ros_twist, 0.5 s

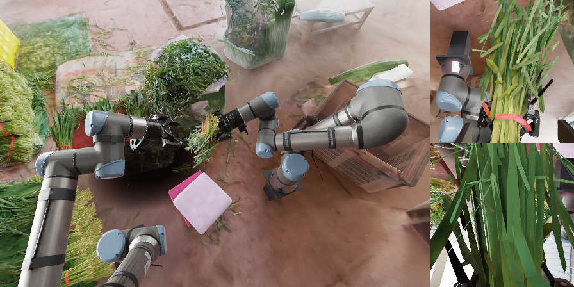R 258 -84 589, 8 92 -39, -98 1 -18, 60. L 248 19 672, 1 -75 -66, 100 2 0, 88. Camera -183 61 1347, 44 -19 -88, -39 -92 0

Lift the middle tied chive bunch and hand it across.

right_twist: {linear: {x: 0.049, y: -0.282, z: -0.018}, angular: {x: -0.60, y: -0.70, z: 0.01}}
right_gripper: {position: 0.020}
left_twist: {linear: {x: 0.063, y: 0.269, z: -0.007}, angular: {x: 0.45, y: 0.00, z: -0.01}}
left_gripper: {position: 0.087}
